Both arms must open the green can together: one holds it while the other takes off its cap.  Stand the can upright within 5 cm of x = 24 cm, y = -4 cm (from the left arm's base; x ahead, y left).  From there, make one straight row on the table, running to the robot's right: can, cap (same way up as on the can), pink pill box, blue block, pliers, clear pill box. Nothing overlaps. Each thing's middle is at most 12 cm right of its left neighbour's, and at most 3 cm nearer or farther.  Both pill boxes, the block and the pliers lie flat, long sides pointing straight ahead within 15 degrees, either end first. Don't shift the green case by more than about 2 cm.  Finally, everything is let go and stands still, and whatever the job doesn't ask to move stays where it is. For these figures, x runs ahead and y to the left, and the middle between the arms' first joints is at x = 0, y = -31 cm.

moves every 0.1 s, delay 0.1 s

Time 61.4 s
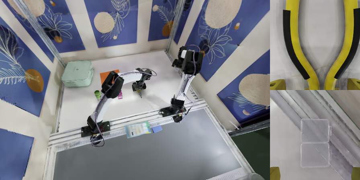C555 R608692450519592534589499454063 L510699388496598520597499525055

R500498501 L512459469498516499500
R501498501 L517459460498521497500
R500498501 L517461465499520495500
R500498501 L514468462498521495500
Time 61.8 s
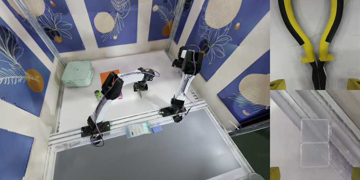C555 R608692450519592534589499454063 L512695382495598518599502516055

R501498501 L514475459496522496500
R500498501 L512480463496520497500
R500498501 L516479461496521496500
R501498501 L516478458496523496500
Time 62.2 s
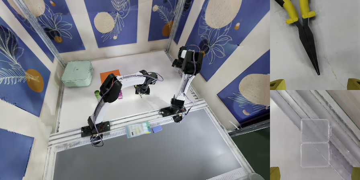C555 R608692450519592534589499454063 L517691370498599516600502496055

R500498501 L513478463497520496500
R500498501 L514477460496521496500
R500498501 L514477458496522496500
R500498501 L511479463496520496500
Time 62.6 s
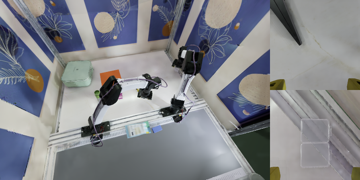C555 R608692450519592534589499454063 L522689359501599514597502478055

R500498501 L512480459495522496505
L513479458495523496505
L511480463496520497500
L512480459496521497500
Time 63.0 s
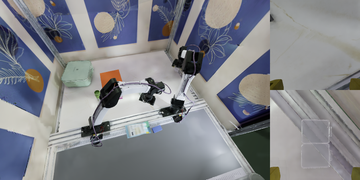C555 R608692450519592534589499454063 L526688348502599511592502460059

L513479457495522497500
L511479463495520497500
L513479460495521497500
L516478459495522496500
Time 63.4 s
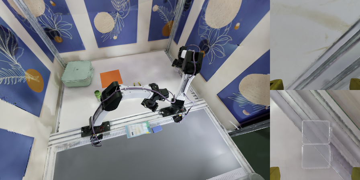C555 R608692450519592535589499454063 L528688338501600508584503445060

L516479464496519496500
L517482460495521497500
L516485459495522498500
L513489464495520499500
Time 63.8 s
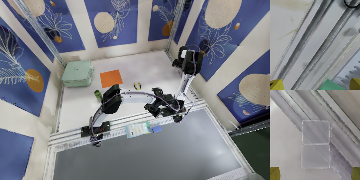C555 R608692450519592535589499454063 L533686327503600506573502431060

L513495460494521501500
L512498460494521503500
L512498463494520502500
L509499465494518502500
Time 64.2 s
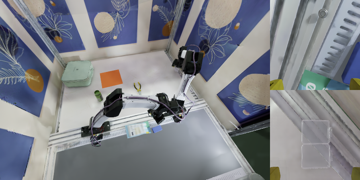C555 R608692450519592535589499454063 L537684317503600504559501419060

L506500470495516502500
L506501474495514501500
L506501477495512501500
L506500480495511500500
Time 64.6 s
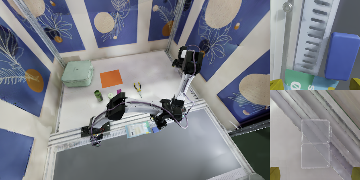C555 R608693450519592534589499454063 L540686307501600502546502411060

L505497485495508500500
L503498487495507500500
L503500488496506499500
L503503488496506499500
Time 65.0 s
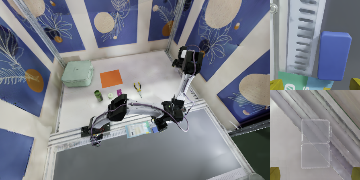C555 R608693450519592534589499454063 L541687305500600502541501409060

L503505487496506500500
L504507488496506500500
L504507489496505499500
L504504491496505499500
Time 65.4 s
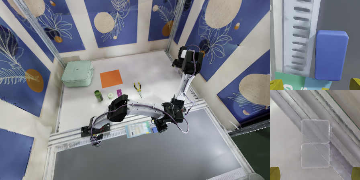C555 R608692450519592535589499454063 L541688304499600502540502408060

L504501491496504498500
L504500492496504498500
L504500491496504498500
L503500491496504498500
L503501492496504499500
L503500492496504499500
L503500491496504499500
L503500492496504499500
L503500492496504499500
L503500492496504499500
L503500491496504499500
L503500492496504499500
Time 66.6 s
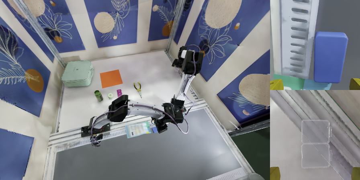C555 R608692450519592535589499454063 L541689304499600502539502408060

L503500492496503499500
L503500493496503498500
L503500493497503498500
L503500494497503498500
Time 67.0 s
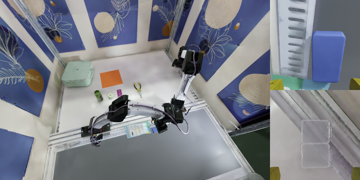C555 R608692450519592535589499454063 L541689303499600501538501407060

L502500494497502499500
L502500494497502499500
L502500494497502499500
L502500494497502499500
L502500494497502499500
L502499494497502499500
L502500495497502499500
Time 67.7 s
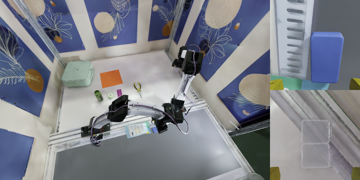C555 R608692450519592535589499454063 L542689303500600500537500407060

L502499496
L501499497
L501499498
L501500498
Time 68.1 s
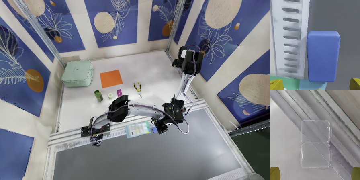C555 R608692450519592535589499454063 L542689302500600498537499407060

R501502502 L501502498
R502505504 L501505498
R502506505 L501506498
R502507507500499500500 L501507497499502499500
R503510509 L502508497
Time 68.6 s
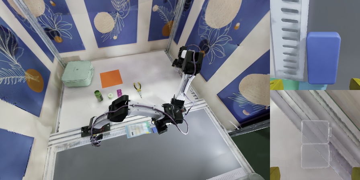C555 R609692450519592535589500454063 L542690302500600498537499407060

R503511509 L501508497
R503513511500498501500 L502507497499502499500
R503515512 L502508497
R502517512 L501508497
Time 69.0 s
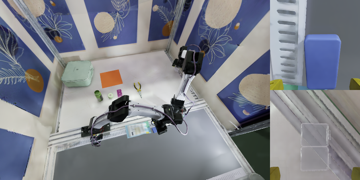C555 R609692451519591536589500454063 L542692302501600498536498407060

R502518513499498501500 L501510497
R502517514 L501511497
R502514514 L501509498
R502514513 L501510498
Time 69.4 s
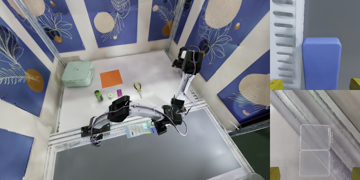C555 R609695451518592535590500455063 L542694302501600498535498406060

R502515512 L501510498
R502516511 L501510498
R501518509 L500510498
R501520508 L501510498
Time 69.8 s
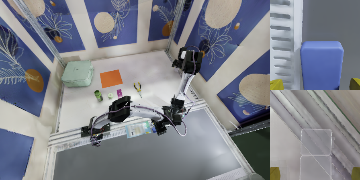C555 R610696453518591536590500456063 L542697302501600498535498406060

R501521507 L501509498
R500523505 L501508498
R500525503497499501500 L500508498
R499526502497499501500 L500508498
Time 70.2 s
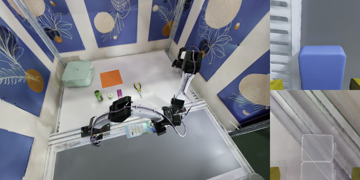C555 R610697454518591538590500456063 L542699301501600498535498406060

R499527501497499501500 L500508498
R499529500496499501500 L501508498
R499529499496499501500 L500508498
R500500500500500500500 L500500500500500500500
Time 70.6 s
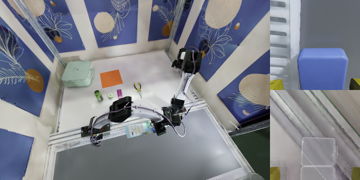C555 R610698455519590539590500456063 L542700301501600498535498406060

R500500500
L500499500
L500498500
L500497500
L499496501
L499496501
L499495501
L499495501
R500503500499500500500 L499495501
R501506500498500501500 L499495501
R501506500 L499495501
R501508501 L499495501
R501511501496500501500 L499495501
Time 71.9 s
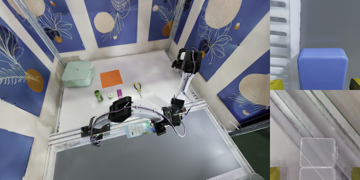C555 R610699455519590538590500456063 L542700301501600498535498406060

R500511501496500501500 L499495501
R500514501496500501500 L499495501
R500517500496500501500 L500495500
R500520500496500501500 L502495500
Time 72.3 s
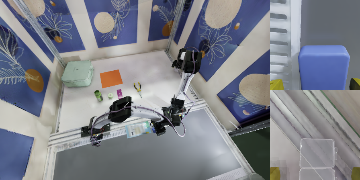C555 R611699455519590538590500456063 L541700301500600498535499406060

R500522500496500501500 L503495500
R500524500496500501500 L504496500
R500525500497500501500 L504496500
R500526501497500501500 L504496500
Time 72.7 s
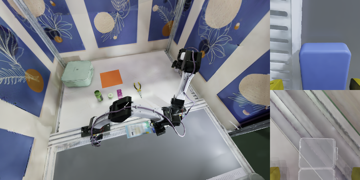C555 R611700455519591538590500456063 L541699301499600498535499406060

R500527500497500501500 L504496500
R500527498496500501500 L504496500
R499525497496500501500 L504496500
R499523497496500501500 L504496500
